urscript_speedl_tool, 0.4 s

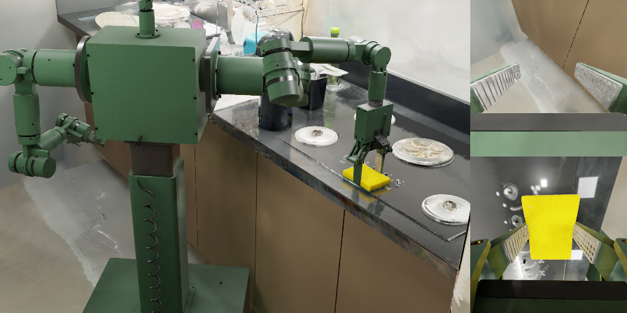R 362 836 1488, 0 100 -1, -83 0 -55, 68. L -587 1140 2301, 9 65 76, 99 -1 -11, 85. Base. Camera 855, 0 46 89, 100 0 0

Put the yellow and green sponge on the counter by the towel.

speedl(in_tool([-0.066, -0.002, 0.007, 0.00, 0.00, 0.00]), a=5) # right
rq_move(58) # right
speedl(in_tool([0.000, 0.000, 0.000, 0.00, 0.00, 0.00]), a=5) # left
rq_move(0) # left
set_base([0.000, 0.000, -0.004])
